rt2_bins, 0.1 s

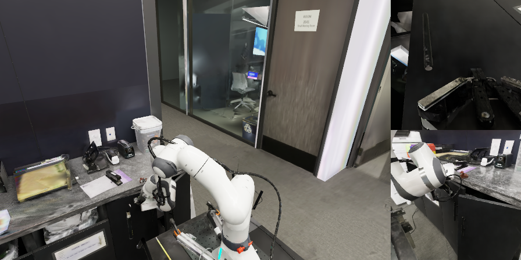R 651 216 -112, 54 16 -83, 2 98 20, 0. Camera -542 554 923, 77 -49 -40, -54 -84 0

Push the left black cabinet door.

0 132 128 127 126 127 130 255
